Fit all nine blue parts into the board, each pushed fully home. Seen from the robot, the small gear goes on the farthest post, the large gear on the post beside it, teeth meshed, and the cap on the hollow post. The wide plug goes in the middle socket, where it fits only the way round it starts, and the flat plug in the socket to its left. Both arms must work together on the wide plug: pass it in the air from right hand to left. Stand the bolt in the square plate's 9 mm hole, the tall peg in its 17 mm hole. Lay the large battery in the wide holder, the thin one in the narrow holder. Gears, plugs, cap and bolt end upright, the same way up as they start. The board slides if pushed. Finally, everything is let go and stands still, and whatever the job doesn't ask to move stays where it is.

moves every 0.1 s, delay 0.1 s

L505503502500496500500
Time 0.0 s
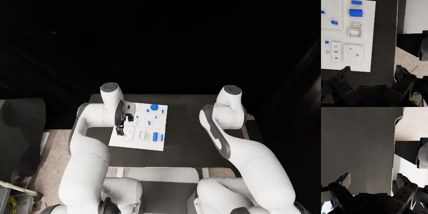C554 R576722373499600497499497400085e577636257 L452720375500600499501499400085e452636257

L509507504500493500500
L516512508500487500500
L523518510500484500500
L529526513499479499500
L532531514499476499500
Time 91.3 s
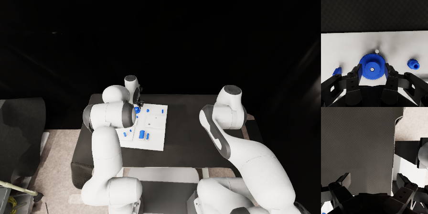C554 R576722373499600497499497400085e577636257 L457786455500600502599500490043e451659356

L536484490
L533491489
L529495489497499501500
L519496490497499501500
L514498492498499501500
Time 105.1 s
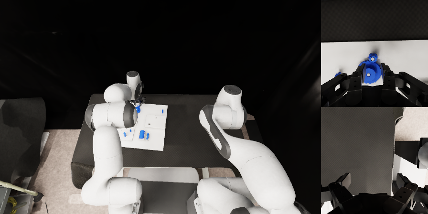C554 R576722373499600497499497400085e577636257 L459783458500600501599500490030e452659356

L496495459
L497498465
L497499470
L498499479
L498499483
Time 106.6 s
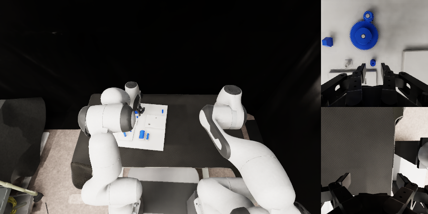C554 R576722373499600497499497400085e577636257 L459785438499600500599501490030e452649347

L499499502
hold
hold
L502499501
L502499501
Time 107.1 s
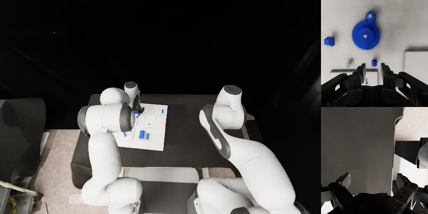C554 R576722373499600497499497400085e577636257 L458785438500600501600501491030e451649347

L502499501
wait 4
L500504501
L500508500
L500512500
L500515500
L500516500
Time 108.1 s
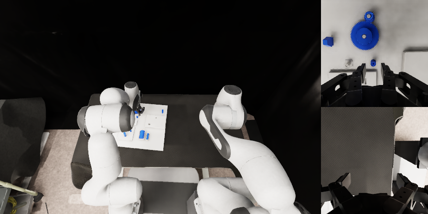C554 R576722373499600497499497400085e577636257 L458785438500600501600500491030e451649347

L500517500
L500517501
L500515501
L499514501
L499514502
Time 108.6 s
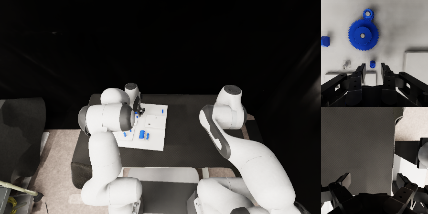C554 R576722373499600497499497400085e577636257 L459788437500600500600500491030e451650348

L499512502
L499511502
L499510502
L499509502
L499507502
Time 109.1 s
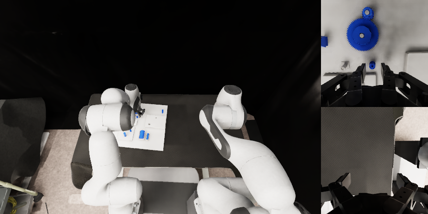C554 R576722373499600497499497400085e577636257 L459789437500600501600500491030e451651349

L499505503
L499502503
L499500503
L500499502
hold
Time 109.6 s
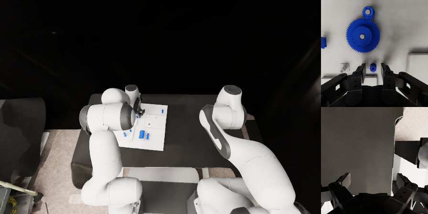C554 R576722373499600497499497400085e577636257 L458791438500600501600500491030e451652350

hold
hold
hold
hold
hold
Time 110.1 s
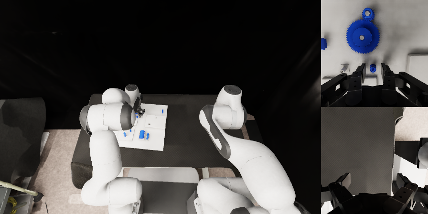C554 R576722373499600497499497400085e577636257 L458791438500600501600500491030e451652350

hold
L499500499499500500470
L499500499499500500470
L500500499499500500471
L500500499499500500487
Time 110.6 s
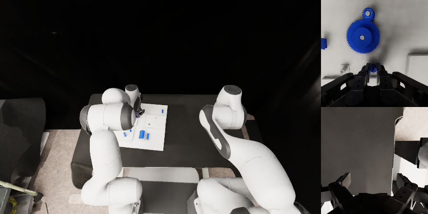C554 R576722373499600497499497400085e577636257 L458791438500600501600500491013e451652350

L500500499499500500489
L500500499499500500489
L500500500500500500489
hold
hold
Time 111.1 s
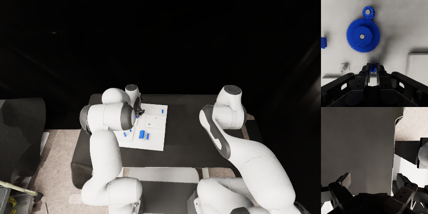C554 R576722373499600497499497400085e577636257 L458791438500600500600500491012e451652350

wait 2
L500493500
L499486501502500500490
L491479500505500500490
L482472499508500500490
L473473497510500500490
L470478492510501500490
L471484488508502500490
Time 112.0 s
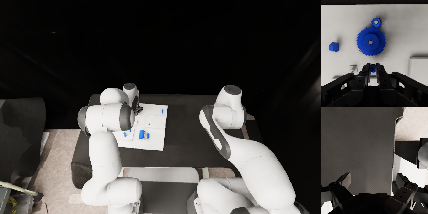C554 R576722373499600497499497400085e577636257 L454786441499600507600501492012e450650348

L479489487506502500490
L484492488505502500490
L487493489504503500490
L488493490504503500490
L487493491504503500490
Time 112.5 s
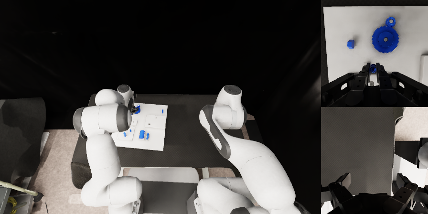C554 R576722373499600497499497400085e577636257 L447784440499599512600502493012e448647345

L488493491504502500490
L490496490503502500490
L493499490502502500490
L495499491502502500490
L496498492502502500490
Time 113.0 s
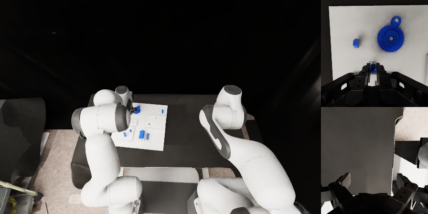C554 R576722373499600497499497400085e577636257 L444784439499599514600502493012e447647345

L496498493502502500490
L496497493502502500490
L496497493502502500490
L497497493
L498496494
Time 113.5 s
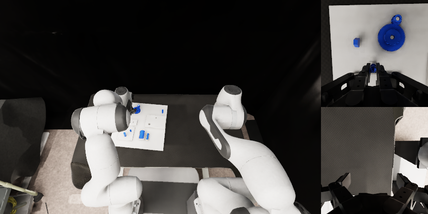C554 R576722373499600497499497400085e577636257 L444785439499599515600503492012e447647344

L500495496
L501496498
L502498500
hold
L501502501
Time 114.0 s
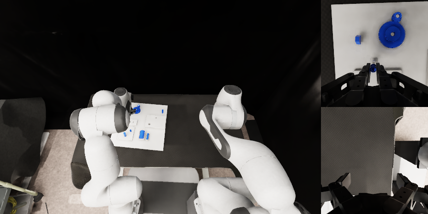C554 R576722373499600497499497400085e577636257 L443783437499599516600503491012e446646343

L500502501
L500502501
L500502501
L500502501
L500502501
L500502501
L500502501
L500504501501500500490
L500506501
L500508502
L500509502
